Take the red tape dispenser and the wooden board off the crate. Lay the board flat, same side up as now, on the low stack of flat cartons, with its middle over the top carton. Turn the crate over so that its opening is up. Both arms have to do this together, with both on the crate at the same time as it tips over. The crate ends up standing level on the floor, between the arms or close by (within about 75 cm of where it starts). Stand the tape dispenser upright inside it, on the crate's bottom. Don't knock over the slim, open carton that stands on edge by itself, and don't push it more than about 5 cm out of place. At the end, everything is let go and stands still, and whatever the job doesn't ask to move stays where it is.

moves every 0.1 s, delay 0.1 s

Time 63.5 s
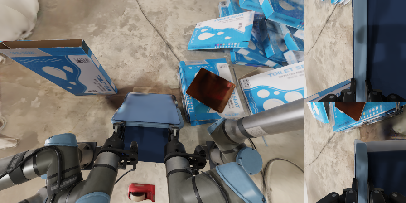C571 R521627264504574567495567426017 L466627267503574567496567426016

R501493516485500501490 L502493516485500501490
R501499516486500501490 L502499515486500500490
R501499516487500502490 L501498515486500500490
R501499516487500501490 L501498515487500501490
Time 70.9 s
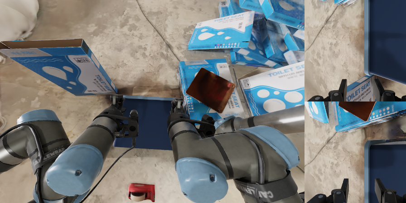C571 R522613282504577564495564423045 L467613285504577564495564423045

hold
R500502495502500500500 L499504495502500500500
R500505490504500500500 L499506490504500500500
R499507486506500500500 L499507486505500500500
R499507486506500500500 L499506486505500500500
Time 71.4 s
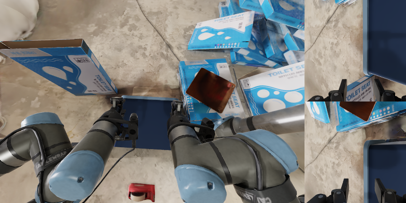C571 R522615279504574567495567426045 L467615282503574567495567426045

R499506488505500499500 L499506487505500500500
R499507487505500499500 L499506487505500500500
R499507487505500499500 L499506486505500499500
R499508485506499500500 L499507485505500499500
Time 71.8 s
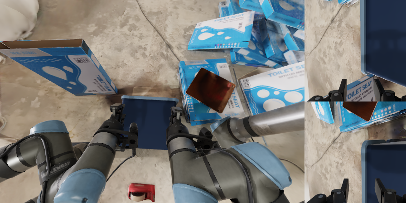C571 R521617275505570571495571430045 L466617278503571571496571430045

R500508486505499499500 L499507485505500500500
R500507488505500499500 L499506488505500500500
R499506488505500499500 L499507488505500500500
R499507487505500500500 L499507487505500499500
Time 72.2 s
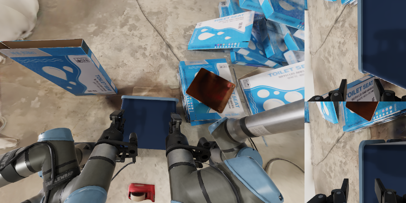C571 R521619270505566575496575435045 L466619273504566575496575434045

R499507485505500500500 L499507485505500500500
R499508486505500500500 L499507485505500500500
R499507487505500499500 L500507487505500500500
R499507487505500499500 L500507487505500500500
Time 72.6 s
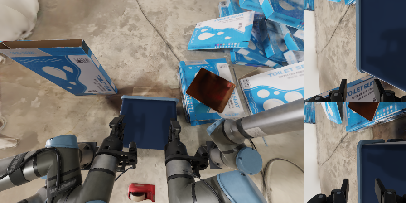C571 R521622264505560580496580440045 L465622268504560580497580440045

R499506487505500499500 L499507487505500500500
R499507486505500500500 L499507485505501500500
R499507486505500500500 L499508485505501500500
R500507487505500500500 L499507487505500500500
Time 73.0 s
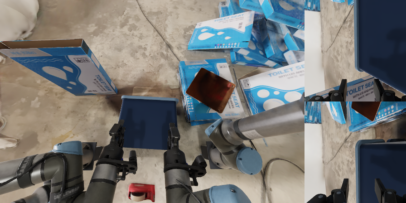C571 R520624259505555583496584445045 L465624263504555583496584445045

R500506487505500499500 L499507487505500500500
R500507487505500499500 L499506487505500500500
R499507485505500499500 L499507485505500500500
R499507485505500500500 L499507486505500499500
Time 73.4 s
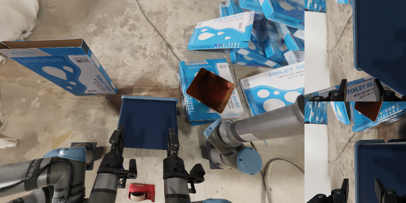C571 R520627255505549587497587451045 L465627258504550587497587451045

R499506487505500500500 L499507487505500499500
R499506487505500499496 L499507487505500500500
R499506487505500499500 L499507486505500500500
R499507485505500499500 L499507485505500500500
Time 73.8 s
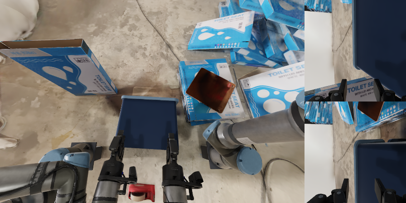C571 R520629250506544589497590456043 L464629254504545589497589455045

R500507485506500500500 L500506486505501499500
R499506487505500500500 L500505487505500500500
R499506487505500500500 L500505487505500500495
R499506487505500499500 L499506486505500500495
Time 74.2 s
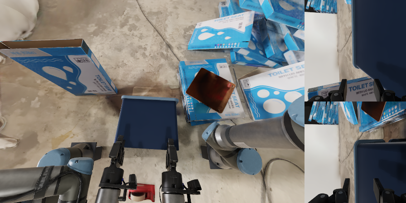C571 R519631245506538592497593462041 L464632248504538592497592462045

R500507485506500499500 L500507485505501499495
R499507485505500499500 L500506486505500499500
R499506487504500500500 L500505487505500500500
R499506488504500500500 L500505488505500500500
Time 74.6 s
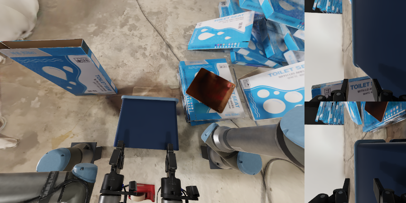C571 R519634240506532595498595468041 L464634243504532595498595468040

R500506490505500500500 L500506489505501500500
R500507490505500499500 L501506490504500499500
R500506491504500499500 L500505491504500499500
R499505491503500500500 L501504492503500499500
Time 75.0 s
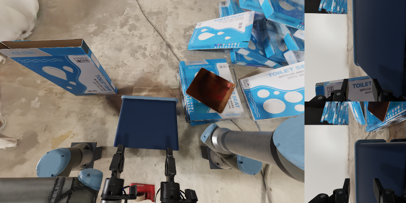C571 R519636237506527596498596473041 L463636240505527596498596473040

R499504492503500500500 L500504493503501500500
R500504494 L501503494
R500504495503500499495 L500503494503500500500
R500503495503500500495 L501503494
